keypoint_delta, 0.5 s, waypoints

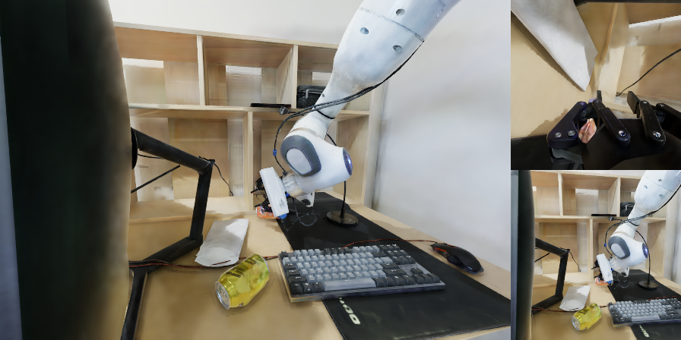R 2 210 618, -64 48 59, -29 -87 40, 50. Camera 340, 0 16 99, 100 0 0

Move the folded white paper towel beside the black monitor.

R499502502501503499498495503
